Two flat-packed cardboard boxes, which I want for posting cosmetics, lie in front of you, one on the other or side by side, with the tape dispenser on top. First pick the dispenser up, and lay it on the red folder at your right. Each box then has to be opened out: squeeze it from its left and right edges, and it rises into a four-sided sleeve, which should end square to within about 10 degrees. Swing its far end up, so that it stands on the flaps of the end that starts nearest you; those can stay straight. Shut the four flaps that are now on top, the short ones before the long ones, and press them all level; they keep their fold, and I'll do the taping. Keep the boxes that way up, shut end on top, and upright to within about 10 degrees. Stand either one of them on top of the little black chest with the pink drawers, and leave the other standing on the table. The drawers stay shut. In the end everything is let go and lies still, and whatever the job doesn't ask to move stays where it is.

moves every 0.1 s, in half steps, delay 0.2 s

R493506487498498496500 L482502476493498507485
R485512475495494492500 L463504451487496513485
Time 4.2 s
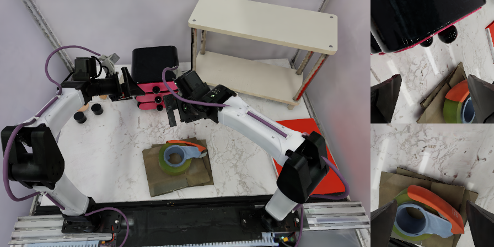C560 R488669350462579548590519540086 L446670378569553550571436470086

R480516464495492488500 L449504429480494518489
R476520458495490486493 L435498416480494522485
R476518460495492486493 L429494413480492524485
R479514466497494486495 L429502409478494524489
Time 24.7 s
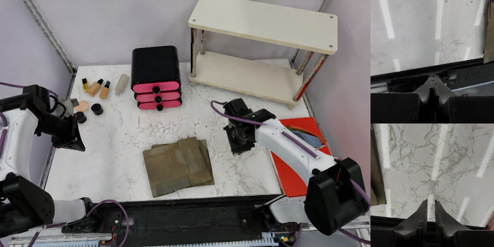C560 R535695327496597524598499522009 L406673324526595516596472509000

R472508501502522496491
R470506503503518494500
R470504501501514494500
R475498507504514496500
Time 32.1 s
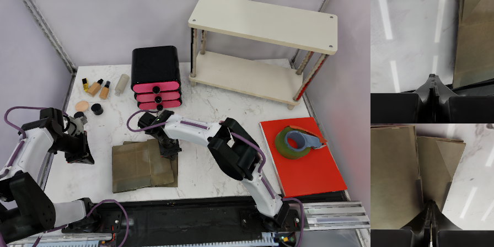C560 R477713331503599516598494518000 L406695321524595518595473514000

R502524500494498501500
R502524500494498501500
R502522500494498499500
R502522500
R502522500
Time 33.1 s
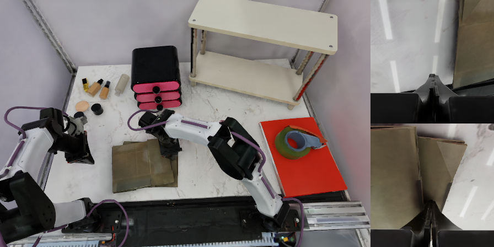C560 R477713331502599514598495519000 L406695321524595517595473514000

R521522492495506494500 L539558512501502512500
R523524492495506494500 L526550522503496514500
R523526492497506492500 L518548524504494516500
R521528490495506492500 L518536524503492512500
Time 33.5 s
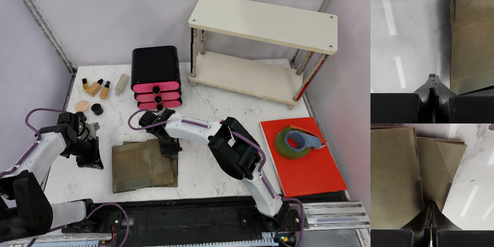C560 R478713331501599514598496518000 L413703318522597513597477509000

R519530490495506492500 L524528524503492510500
R513532491495506494500 L533514525504492504500
R507534489496506496500 L539506524504492500500
R499532490496506500500 L536502521504492496500
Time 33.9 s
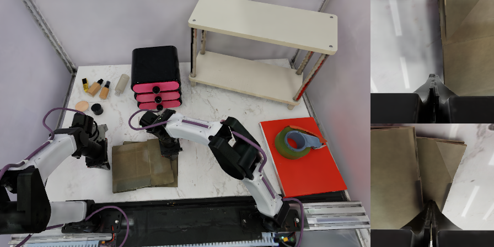C560 R478713331501599514598497518000 L418708320517598513598482509000

R491530491496506504500 L534498519503494492500
R481530490497504508500 L534494521505494489500
R473528491497504510500 L542490522505498485500
R467526491497504514500 L547482523506498483500
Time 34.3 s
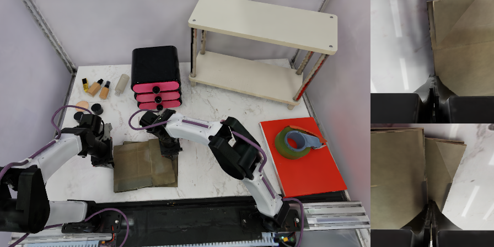C560 R478713331501599514598497518000 L421709321515598514598484511000

R463526494498506516500 L553476525506500481500
R457524496500506518500 L557468528506500481500
R451522495500506520500 L561460530506500479500
R445520495500504522500 L565456532506500477500
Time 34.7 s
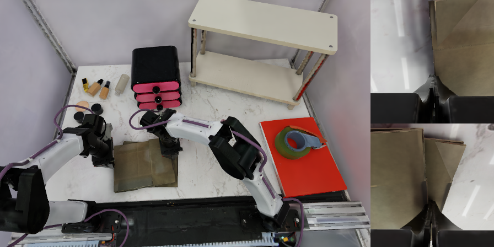C560 R478713331501599513598497518000 L421709321511598514598487513000

R439520496501504526500 L569454531508500475500
R433518495501504528500 L573454531507500473500
R429516495501504528500 L577454530507500471500
R429516495501504528500 L580454532507500473500
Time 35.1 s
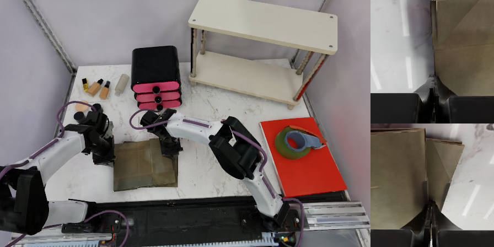C560 R478713331501599513598497517000 L421706322507599514599492513000

R431516497501504528500 L582454532509498473500
R449516497500504520500 L577454528508498475500
R462518498502504516500 L575456527506498475500
R468518497501504512500 L571458527507498473500
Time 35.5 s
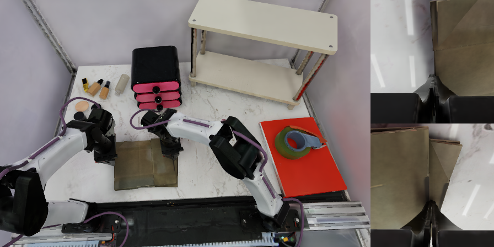C560 R478713331501599513598497517000 L423703322503599513599496513000

R472518497501504510500 L567462525506498475500
R476518496501504508500 L561468524506498475500
R480518496501504508500 L559470524506500477500
R481518496501502506500 L553472523506500479500
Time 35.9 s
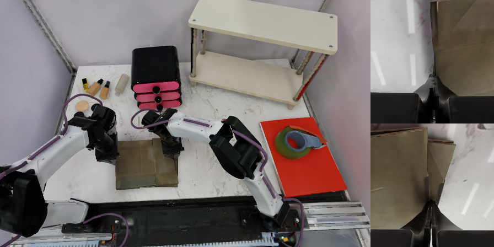C560 R480713331503599513598495517000 L425700322501599512599497513000

R487518495500502504500 L551474523506500479500
R492518497500502502500 L548476521506500481500
R496516496500502502500 L544476522506500483500
R493516495 L542478522506500483500
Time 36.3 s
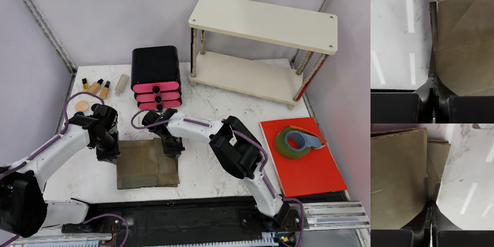C560 R481713331504599513598494516000 L427698321502599511599497513000

R489516495 L540480522506500483500
R487516493 L538482522506500483500
R487516493 L536482523506500483500
R487516493 L534484523506500483500
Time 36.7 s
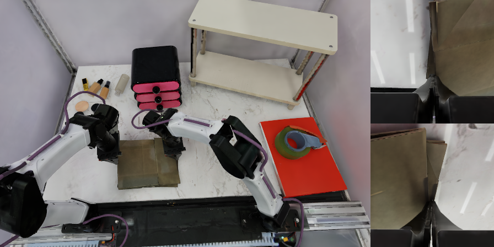C560 R481713331505599513598493516000 L428697321502599511599497513000

R485516493 L532488519504500483500
R485516493 L532488517504500483500
R485516493 L532490517505500485500
R483516494 L529494513503500486500
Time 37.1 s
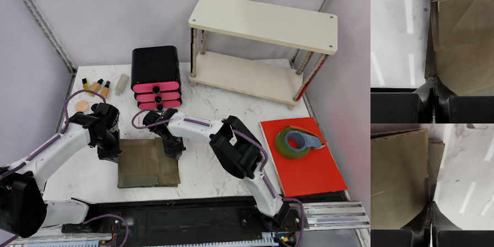C560 R482713331506599513598492516000 L428696322502599513599496513000

R483516494 L529494513503500486500
R483516494 L527494513503500486500
R483514494501502506500 L527494513503500486500
R451512493500502518500 L542494520505500473500
R421510492501502532500 L555496527508502461500
R411508493502502536500 L557496528510502459500
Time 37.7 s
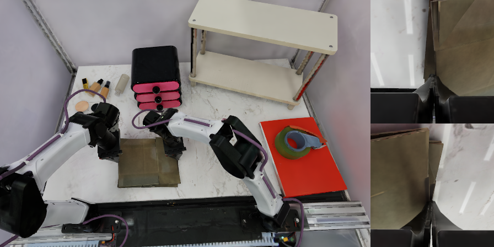C560 R482713331506599513598492516000 L429696322503599513599495513000

R381500492501500548500 L564494534513504452500
R352494491502500560500 L572494535515506446500
R352494491502500560500 L572496533515508448500
R355494492502500558500 L572492533515508452500
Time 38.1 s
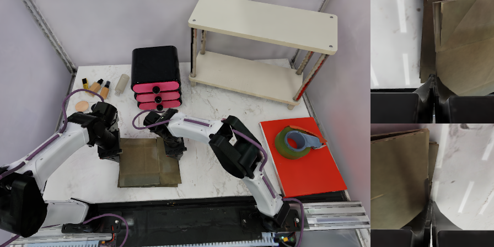C560 R483714331508599513598490516000 L430696323508599512598490515000

R348492491502500562500 L576488535517508452500
R348492491502500562500 L576486535518508454500
R348492491502500562500 L574486535516506454500
R348492491502500562500 L574484533516506454500
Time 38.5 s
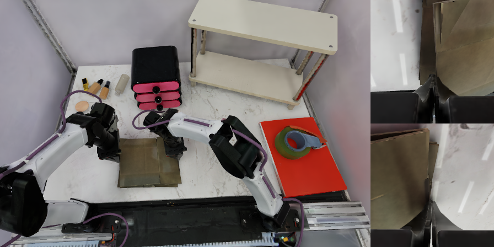C560 R483714331508599513598490516000 L429697323511599512598487514000

R348492491502500562500 L574484533516506456500
R348492491502500562500 L567486531516506458500
R358492490502498558500 L542492518509504473500
R374492490501500550500 L535492513508504479500
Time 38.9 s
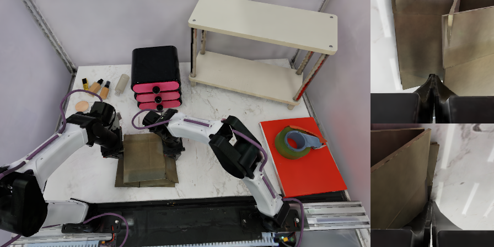C560 R480714331503599513599495516000 L435696325522596515596476513000

R383494492501500546500 L533490513506502483500
R407500493502500536500 L529488511505502491500
R427504493501500528500 L525486510504500500500
R437504494500502524500 L523486508504500504500
R449506493502502518500 L519484506501498506500
